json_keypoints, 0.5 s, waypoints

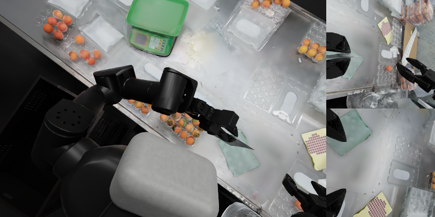R 377 -437 237, 52 24 -82, 40 -92 -1, 92. L 342 -158 263, 17 -81 -56, -98 -19 -2, 9. Camera 146 31 1002, 15 12 -98, 63 -78 0
{"right": {"points": [314.6, -465.6, 335.5, 355.3, -385.5, 238.1, 399.7, -488.7, 236.7]}, "left": {"points": [322.2, -61.4, 330.5, 328.4, -161.1, 262.6, 356.4, -155.8, 263.2]}}

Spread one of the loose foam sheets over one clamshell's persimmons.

{"left": {"points": [363.3, -18.0, 296.2, 359.5, -119.7, 231.7, 379.4, -117.9, 230.8]}}
